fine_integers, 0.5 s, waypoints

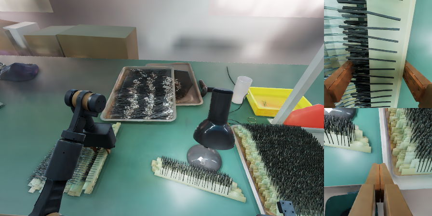R 397 -297 88, 61 -8 -79, -12 -99 1, 0. L 637 240 34, 7 -2 -100, -11 -99 1, 48. Base. Camera 266 0 573, 77 -1 -64, 0 -100 1
39688,-29735,8752,29245,-1775,10000,0,63700,23951,3415,31172,-1705,1126,4831,0,0,0

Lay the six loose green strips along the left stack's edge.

39677,-29746,8728,29232,-1779,10008,0,63732,24798,2439,31215,-1705,992,4211,0,10,0
